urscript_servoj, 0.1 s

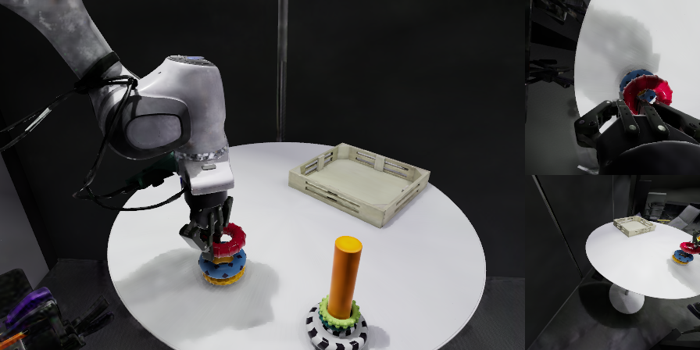R joints 17 14 -22 -143 12 156 56, 464 -54 91, -1 0 -100, 94 34 -1, 23. Camera 187 -481 528, 61 63 -48, 72 -69 -1
servoj([0.3006, 0.2446, -0.3771, -2.5026, 0.2147, 2.7144, 0.9794])
rq_move(188)

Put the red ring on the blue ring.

servoj([0.2954, 0.2343, -0.3679, -2.5128, 0.2200, 2.7256, 0.9754])
rq_move(254)
